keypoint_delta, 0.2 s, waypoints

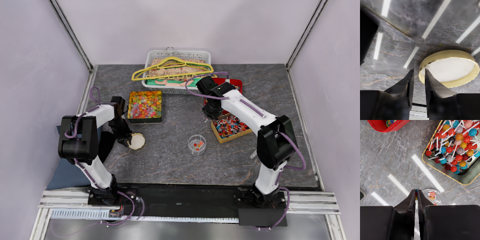R 98 855 512, 11 92 38, 75 17 -64, 2. L -292 970 441, 0 100 0, 91 1 42, 15. Camera 989, -4 87 50, 100 4 0

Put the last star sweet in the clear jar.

R480501461492508485487505493 L500500500496500498504500502
